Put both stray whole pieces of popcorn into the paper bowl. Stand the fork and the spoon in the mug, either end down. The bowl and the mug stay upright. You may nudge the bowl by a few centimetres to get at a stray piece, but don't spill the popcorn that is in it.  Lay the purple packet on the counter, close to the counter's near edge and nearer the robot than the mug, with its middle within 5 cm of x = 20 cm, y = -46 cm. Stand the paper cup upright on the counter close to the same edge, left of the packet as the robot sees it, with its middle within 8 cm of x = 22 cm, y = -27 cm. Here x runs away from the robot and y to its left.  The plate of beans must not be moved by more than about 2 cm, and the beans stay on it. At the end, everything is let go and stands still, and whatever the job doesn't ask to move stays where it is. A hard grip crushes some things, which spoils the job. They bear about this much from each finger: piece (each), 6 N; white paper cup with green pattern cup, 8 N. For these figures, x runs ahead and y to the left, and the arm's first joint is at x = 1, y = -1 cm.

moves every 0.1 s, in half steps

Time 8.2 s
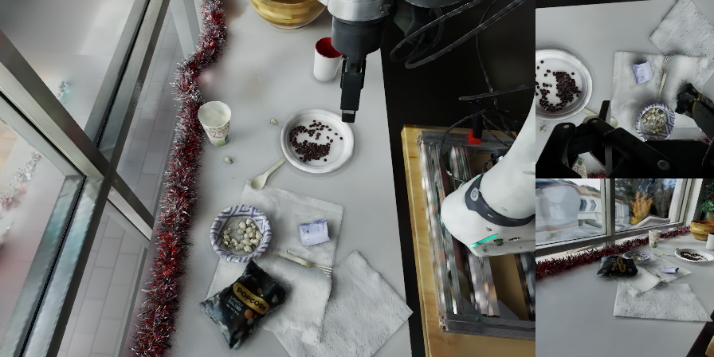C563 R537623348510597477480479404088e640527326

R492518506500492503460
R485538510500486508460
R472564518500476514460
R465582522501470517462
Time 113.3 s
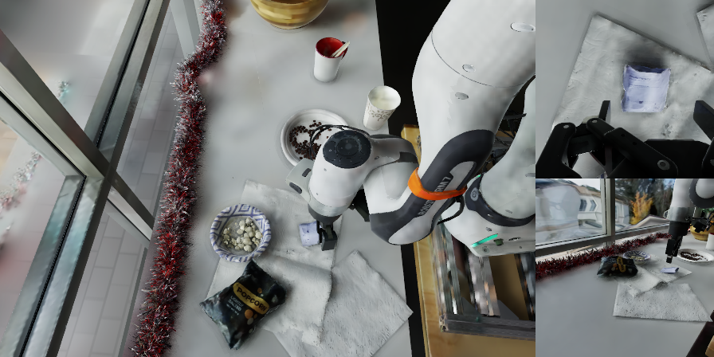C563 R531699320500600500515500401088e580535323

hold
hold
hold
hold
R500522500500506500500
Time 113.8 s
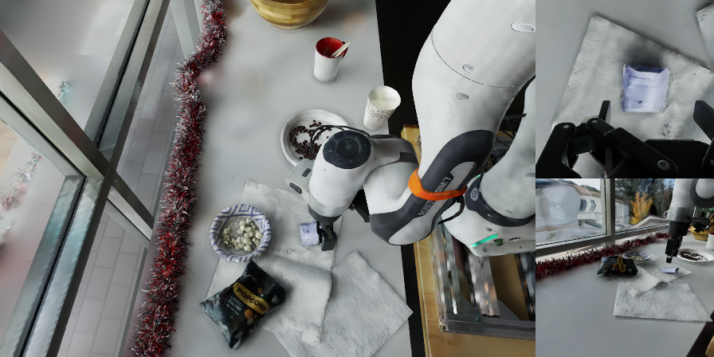C563 R531699320500600500515500401088e580535323

R500544500500510500500
R500560500500510500500
R499570501500508500500
R496568502
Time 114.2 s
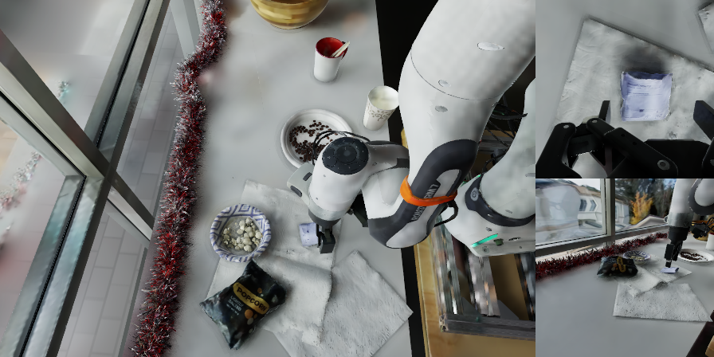C563 R532705319500600500511500401088e574539323

R494560503
R493548502
R493536504
R493524504
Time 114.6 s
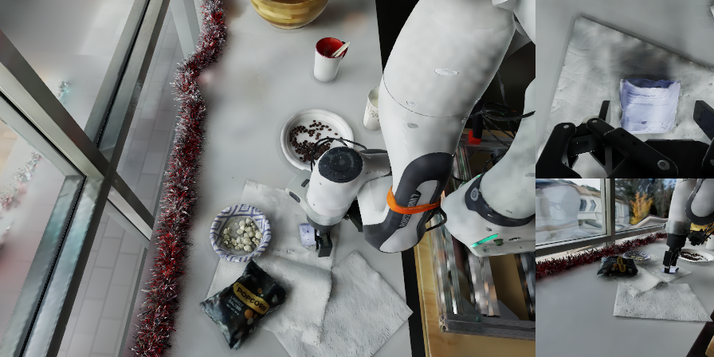C563 R532711319501600499510499400088e567544323

R493514504
R496508504
R496504504
R497504506501500501466
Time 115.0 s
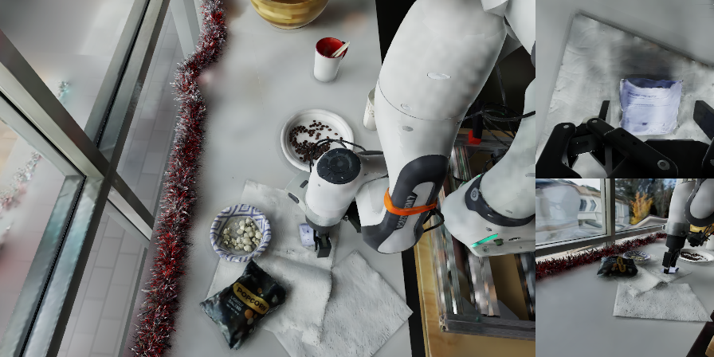C563 R531712319501600499510499400086e566545323

R497504506501500501466
R499504504501500501469
R499504504501500501479
R500502503501500501489
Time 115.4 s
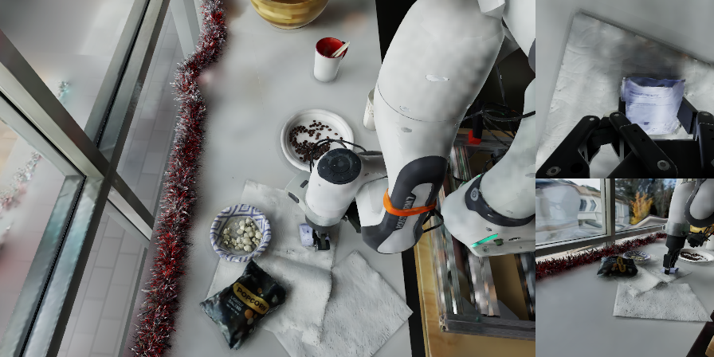C563 R531713319500600499509499400056e566545322

hold
hold
hold
hold
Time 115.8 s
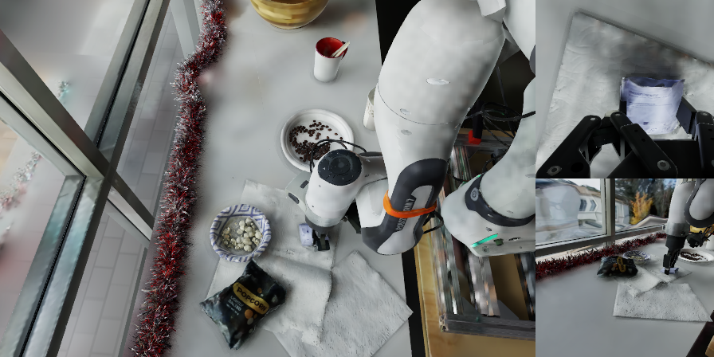C563 R531713319500600500509500400055e566545322

hold
hold
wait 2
R503478503
R503456503
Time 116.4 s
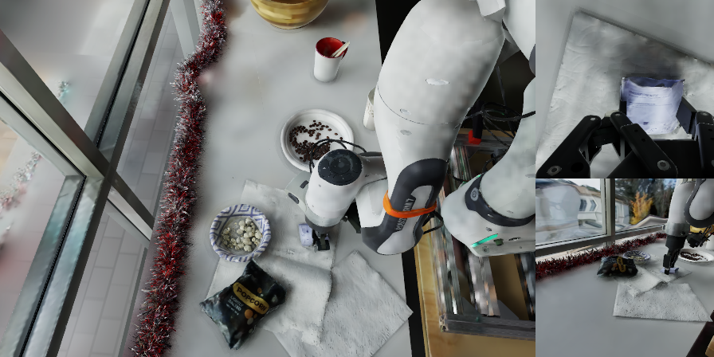C563 R530712320499600500510500400055e566545322

R503434503
R506414500
R508422500
R513438498
